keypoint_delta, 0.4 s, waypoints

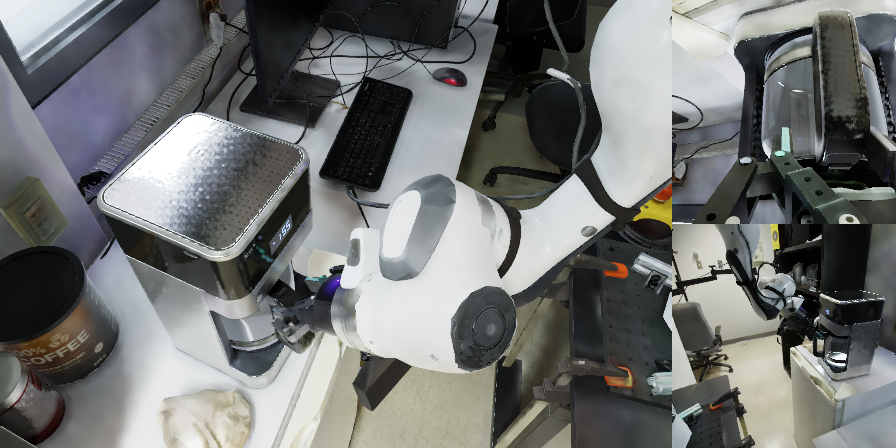R -56 597 359, -52 70 49, -67 1 -74, 58. Camera 787, 0 77 64, 100 0 0

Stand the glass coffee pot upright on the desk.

R481517507495503494503501499
